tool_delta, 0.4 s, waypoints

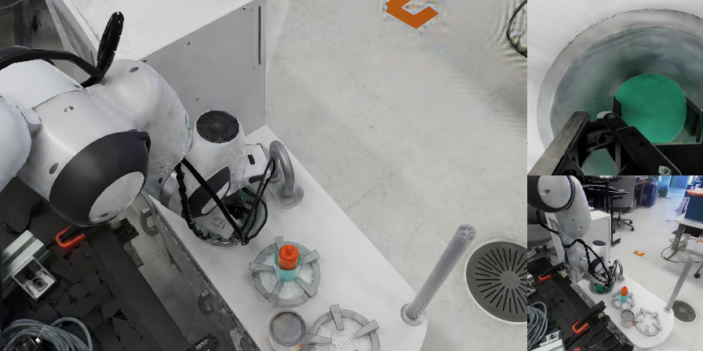R -83 1147 595, -4 100 6, -88 -6 46, 56. Camera 1124, 0 86 51, 100 0 0

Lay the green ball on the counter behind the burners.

R504455375502500529460
